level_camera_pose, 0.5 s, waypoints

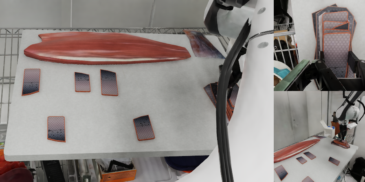R 367 657 803, 3 100 -3, -100 3 -9, 45. Camera 744, 8 64 76, 99 -13 0
R592664451503600497400503491045

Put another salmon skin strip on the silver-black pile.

R592665451500600499400500490005
